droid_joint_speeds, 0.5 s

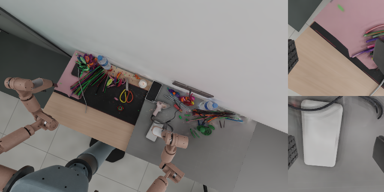R joints -53 64 90 -102 30 139 10, 417 -428 119, -3 -1 -100, -5 -100 1, 82. L joints -130 -107 85 -103 24 137 -28, 445 413 129, 5 0 -100, 65 -76 4, 82. Camera 534 -262 1249, 7 3 -100, 33 -94 0

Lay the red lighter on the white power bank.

[-0.02, -0.34, -0.04, 0.27, 0.39, -0.64, -0.97, 0.32, 0.00, 0.00, 0.00, 0.00, 0.00, 0.00, 0.00, 0.01]
